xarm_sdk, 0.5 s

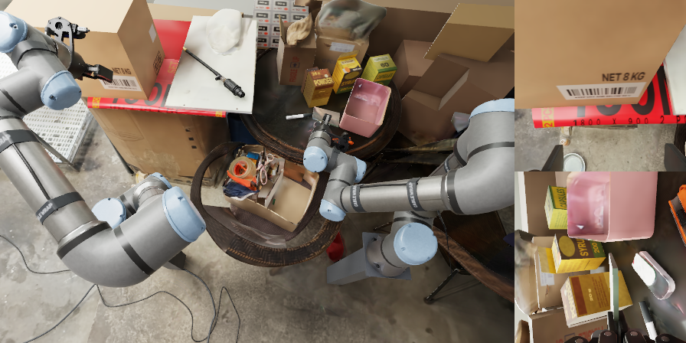R 471 -226 179, 85 -24 -46, -45 12 -89, 5. L 368 534 438, 48 1 -88, -1 -100 -2, 88. Camera -222 11 1081, 44 2 -90, 8 -100 2
right.set_servo_cartesian([470.6, -225.7, 179.1, -117.6, -0.4, -105.6])
right.set_gripper_position(47)
left.set_servo_cartesian([367.9, 534.3, 438.1, -178.9, -28.6, -1.3])
left.set_gripper_position(850)

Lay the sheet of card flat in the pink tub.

right.set_servo_cartesian([586.2, -358.1, 240.3, -129.5, -1.5, -109.0])
right.set_gripper_position(3)
